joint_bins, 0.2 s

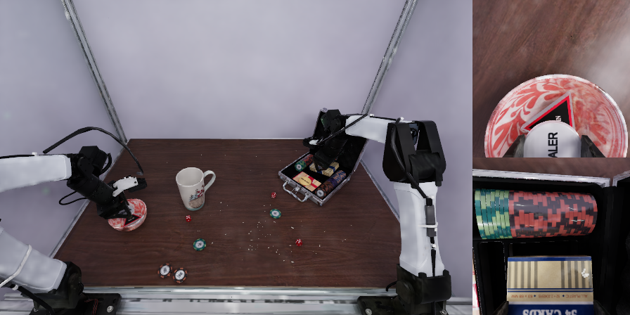R joints 7 129 106 -49 3 -36, 503 -340 63, 30 -1 -96, 66 -72 21, 66. L joints 3 82 47 -44 18 61, 262 363 71, 19 -30 -93, -86 -51 -1, 46. Camera -178 6 652, 77 1 -63, 1 -100 0

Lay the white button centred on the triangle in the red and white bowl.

128 128 127 129 128 128 139 128 132 123 133 128 129 96
